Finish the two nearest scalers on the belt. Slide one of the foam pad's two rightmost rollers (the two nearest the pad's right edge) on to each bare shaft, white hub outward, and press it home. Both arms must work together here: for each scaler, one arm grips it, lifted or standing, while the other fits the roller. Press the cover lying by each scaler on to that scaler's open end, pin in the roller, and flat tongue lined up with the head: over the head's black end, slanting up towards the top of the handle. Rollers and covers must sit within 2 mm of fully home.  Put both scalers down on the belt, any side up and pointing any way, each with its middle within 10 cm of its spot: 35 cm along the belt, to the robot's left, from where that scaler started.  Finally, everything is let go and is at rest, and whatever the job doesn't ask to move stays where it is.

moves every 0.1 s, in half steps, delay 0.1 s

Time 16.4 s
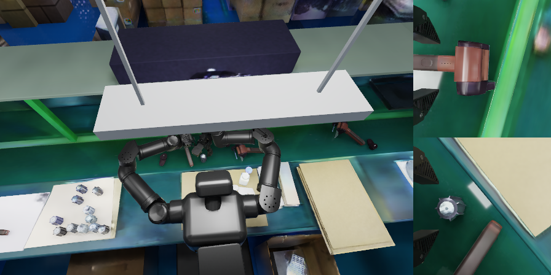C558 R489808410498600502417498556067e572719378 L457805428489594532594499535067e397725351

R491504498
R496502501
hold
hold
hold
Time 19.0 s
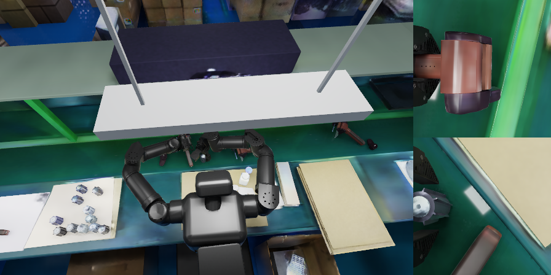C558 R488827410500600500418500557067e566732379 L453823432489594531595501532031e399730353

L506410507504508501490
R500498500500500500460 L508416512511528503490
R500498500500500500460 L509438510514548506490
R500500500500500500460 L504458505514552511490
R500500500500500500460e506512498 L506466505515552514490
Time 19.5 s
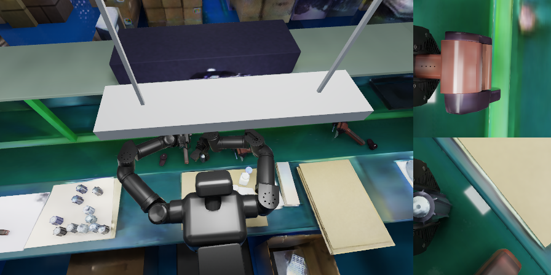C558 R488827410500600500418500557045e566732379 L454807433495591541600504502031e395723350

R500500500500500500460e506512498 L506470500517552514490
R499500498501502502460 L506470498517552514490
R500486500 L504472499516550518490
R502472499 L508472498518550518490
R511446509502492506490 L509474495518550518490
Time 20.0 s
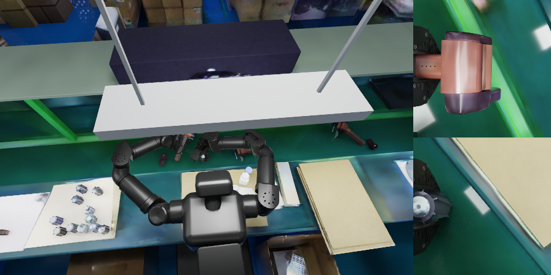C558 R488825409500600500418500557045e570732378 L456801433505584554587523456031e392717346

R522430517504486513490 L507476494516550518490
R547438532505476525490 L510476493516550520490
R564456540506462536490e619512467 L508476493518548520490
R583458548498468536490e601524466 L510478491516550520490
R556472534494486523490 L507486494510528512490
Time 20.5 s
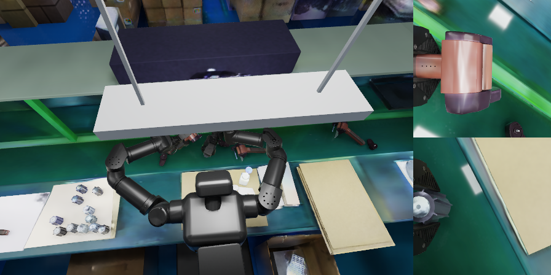C558 R500811414475597497408478532045e586729375 L457796432517577561552546428031e388714341

R551466539492488521490 L508484493510528512490
R533474519492484517490 L508486498509522508490
R545458539477506513490 L507486494509528510490
R536434523457508517490 L508482493514544519490
R527434536456524513490 L507480489515548523490
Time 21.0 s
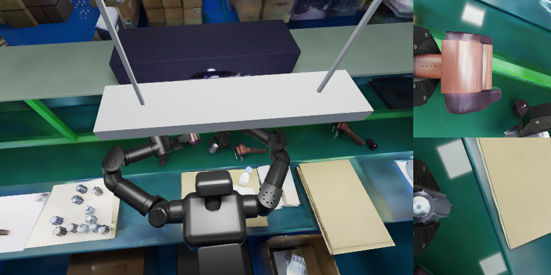C558 R509798420460588476411469534045e589731373 L458794430525575561524557421031e385712337

R509448522456532505490 L507482489515548523490
R495454506456536500490 L507484489515550523490
R490454503460540499490 L505484490515550523490
R489456499462540499490 L502482493513546523490
R487456498464540498490 L500482494513546523490e498496492
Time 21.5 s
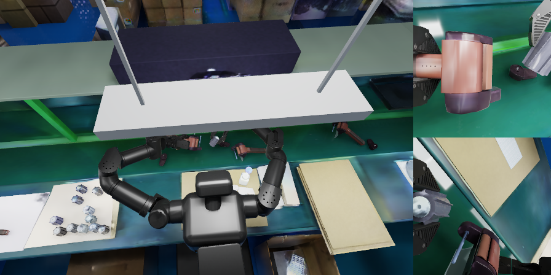C558 R507785423445573460432488572045e587730374 L460791427537574556474566430031e384708333

R484458494463540496490 L505482494513548523490e500496500
R483460492465542496490 L505482494513548523490
R478466490470542496490 L505482494513544523490
R478470488470538496490 L503484495512540519490
R469492480479526498490e515508494 L504486499508528514490
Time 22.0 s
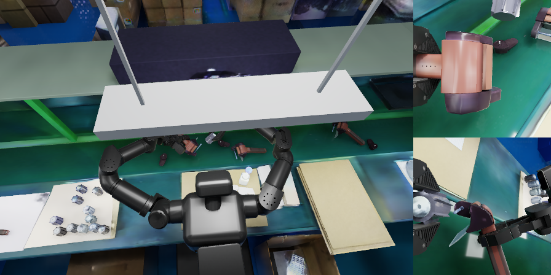C558 R501775422431562463466517592045e593726372 L461788423543577547434562458031e385706334

R462512478489514499490e505520496 L501488504505516509490
R466522477494504500490 L502492501503508503490
R476520484 L503492503
R489512491 L503494503
R498506494 L503494503
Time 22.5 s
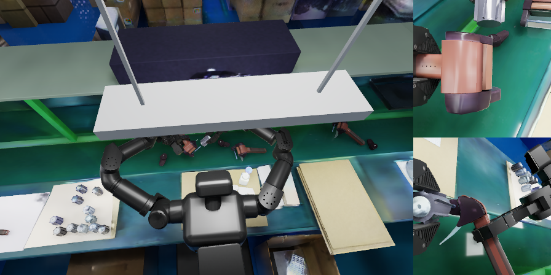C558 R494778418429561465472521594045e594727372 L461787423543578545429560464031e387704335

L503494503
L503494503
L502494501
L502494501
L502496501
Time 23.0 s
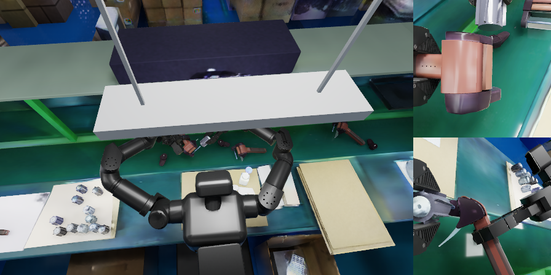C558 R494779418429561465472522594045e594727372 L461787424543578545429560464031e387704335

hold
hold
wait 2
R493506498
R488512495
R485516492501502502490
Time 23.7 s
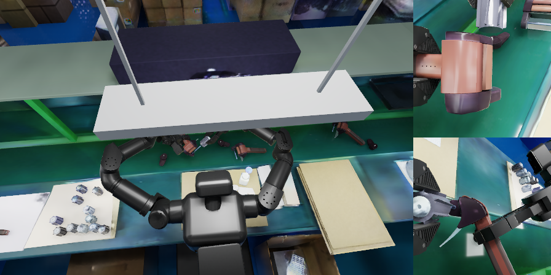C558 R493780417429561465472522594045e594728372 L461786424543578545429560464031e387704335

R487516491
R489512493
R488508495
R488506495
R490504495
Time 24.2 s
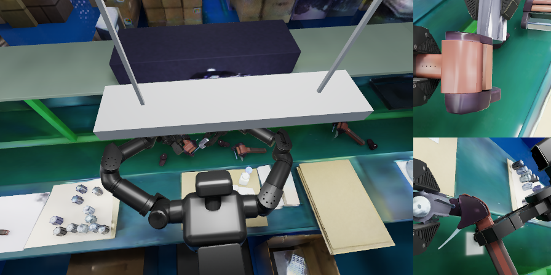C558 R491783416428560466473521594045e593730372 L462786424543578545429560464031e387704335

R491502497
R491502497
R493504496
R493504496
R490506495
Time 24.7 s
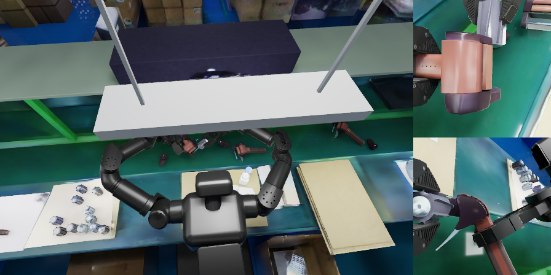C558 R489784416428560466473521594045e593730372 L461787424543578545429560464031e387704335

R488508493
R489506493
R491504492
R494502493 L504498499
R494502493 L504498499
R494502493 L504498499
R494502493 L504498499
R494502493 L504498499
R494502493 L504498499
R499496496 L504498499
R506492498 L504498499
R509488502 L504498499
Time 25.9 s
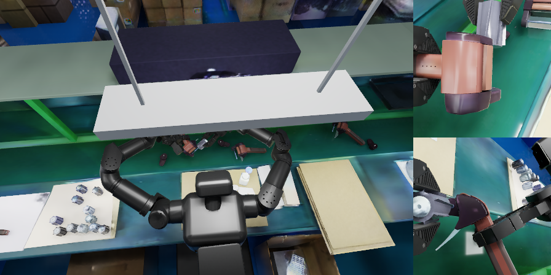C558 R489784415428560465472521594045e593730372 L462786424544578545429561464031e387704335

R513486509 L496502499
R508492506 L496502499
R502498506 L496502501
R497500503
R496502501
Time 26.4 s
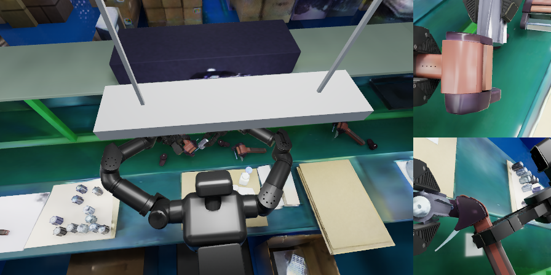C558 R490783415428560465472521594045e593730372 L462786424544578545429561464031e387704335

R496504501
R496504499
R496502499
R496502499
R493504498
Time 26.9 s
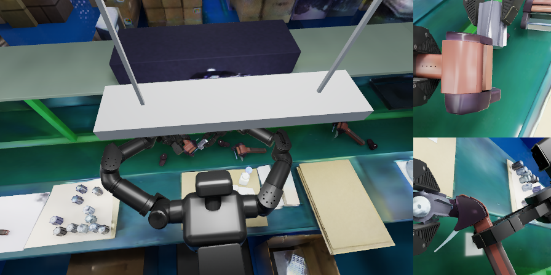C558 R489784415428560465472521594045e593730372 L462786424543578545429561464031e387704335

R493506498
R495504497
hold
hold
hold
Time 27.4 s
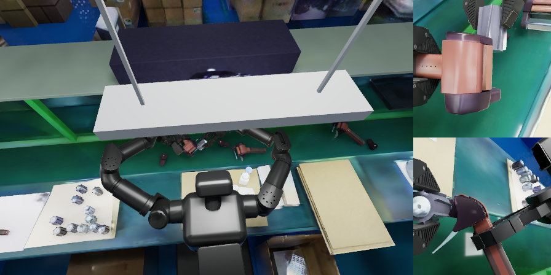C558 R488784414428560465472521594045e592731372 L462786424543578545429561464031e387704335

R493506498
R486512494
R475522486
R468526484
R468528482
R468528482
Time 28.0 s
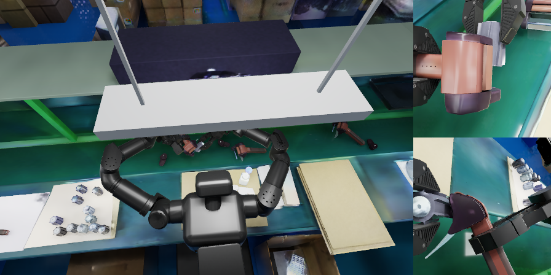C558 R482790412428560466473521594045e590733373 L461786424543578545429561464030e387704335

R473522487
R480516487
R483512492
R483512492
R486510494
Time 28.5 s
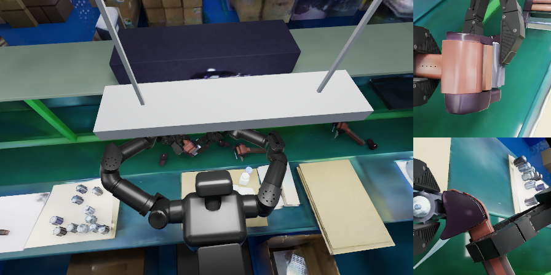C558 R477794409428560466473521594045e587735374 L461787424543578545429560464031e387704335

R490506495 L504496501
R493504496 L507494502
R493502496 L507492502
R494500495 L507492502
R494500495 L507492502
R494500495 L509492502
R494500495 L509490502
R494500495 L507490502
R494500495 L509492502
R494500495500498500514 L509492502
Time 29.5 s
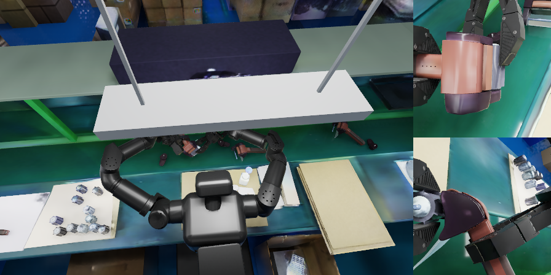C558 R476795409428560466473521594045e587736374 L460788423542579545428559463031e387704335

R494500495500498500512 L509490502
R495500497500498500509 L507492502
R498498501 L508492500
R511490507 L503498497
R520482513 L503498497
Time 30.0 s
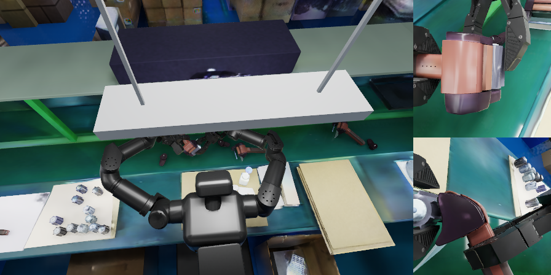C558 R476795408429560464472522593054e587735374 L461787424543578546429561464031e387704335

R543462527
R560446534
R578444544504502499513 L494500500497496497490
R585450542505502496513 L489498499494492493490
R608480533509504489510 L478492496487480485490
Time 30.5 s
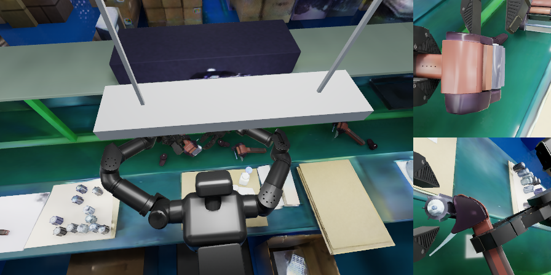C558 R491783415429561465471521594064e595731370 L462786423545578544431562461030e385705334

R626510525512504484500e563500465 L471490492481472477490
R637528514513502480500e567510457 L464488490475468472490
R636532510515502479500 L461488489473464471490
R638534509514502477500 L460488491474462468490
R640536509514502477500 L464490486473466466490
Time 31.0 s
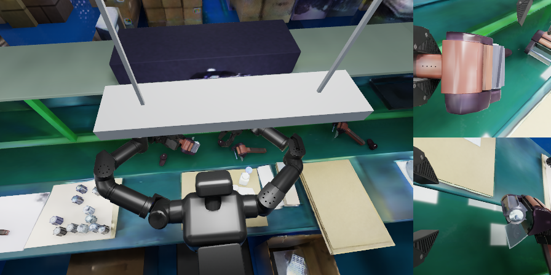C558 R526789420441577475476513596067e610729361 L454782420552574541465563431030e379711326

R640534509514502477500 L466494483473468464490
R640534509514502477500e547512448 L466494485473466464490
R638534509515502479500e543516450 L466500485472468462490
R635536506513502480500 L470500482472470462490
R618532505511502482500 L468504484472470462490
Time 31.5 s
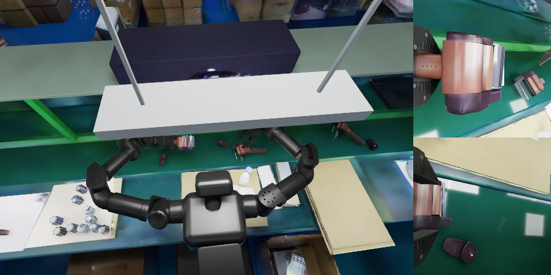C558 R561798422459590488478503597067e621729349 L446780416565565541509547412030e373719315

R602526505510504485500 L470504484472472460490
R571518502505502488500 L473510481472474460490
R546512501502502493500 L470512482474472460490
R521508500 L472516481471474459490
R513504500 L475516480470476457490
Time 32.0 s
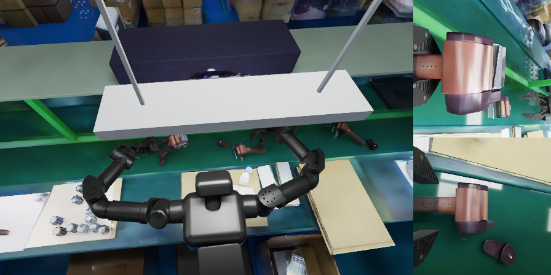C558 R576802423466594493479499598067e625729344 L439781412576548544543513411030e370728305

R506502500 L475520480471476459490
R506502500 L475524480471476459490
R504502501 L479524479469478457490
R504502499 L479526479469480457490
R504502499 L479530479469482459490
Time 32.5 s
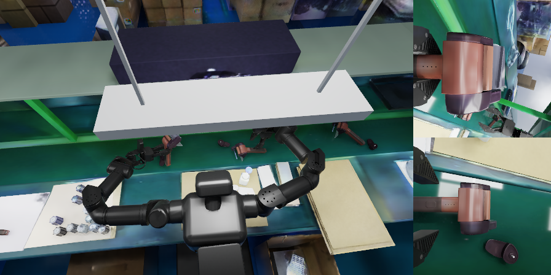C558 R576802423466594493479500598067e625729344 L434785408581529551558469425030e369734299

L479532479469482457490
L481534478467482458490
L482538476467484460490
L486540475465484460490
L487542477465486458490
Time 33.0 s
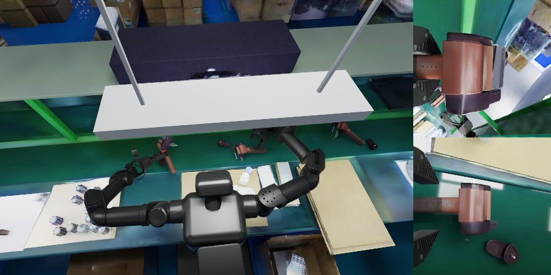C558 R577802423466594493479500598067e625729344 L429792403580514559549428450030e369736297

L489542476463488459490
L489548476462488463490
L491548476462488463490
L495550476460490462490
L496546478463492467490
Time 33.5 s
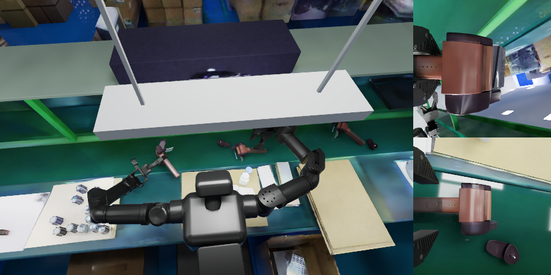C558 R577802423466594493479500598067e625729344 L426803399575506565520403486030e370737300

L494542479469492472490
L495528485479494479490
L499520488486498487490
L500508494494500493490
L499502496
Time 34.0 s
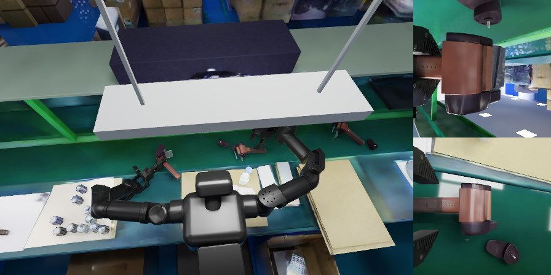C558 R577802423466594493479500598067e625729344 L425809396573506568505400504030e370737304

hold
hold
hold
hold
hold
hold
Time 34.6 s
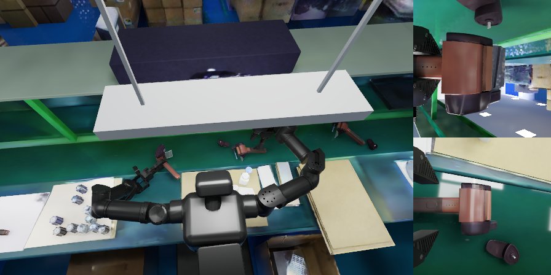C558 R577802423466594493479500598067e625729344 L425809396573505568504400504030e370737305

hold
L502506499
L501512498
L501516498
L499518498502500499490
L500518500
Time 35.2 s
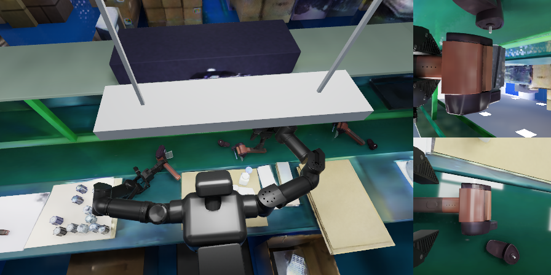C558 R577802423466594493479500598067e625729344 L425812395574504568503400503030e371737308

L500520500
L500518500
L501520502
L501518502
L501516502
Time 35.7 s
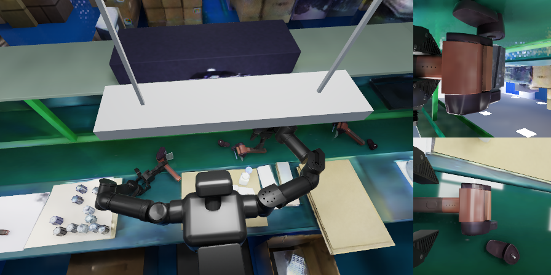C558 R577802423466594493479500598067e625729344 L425817395574504567503400503030e373739314

L498514501
L498516501
L500516500
L500518500
L500512500
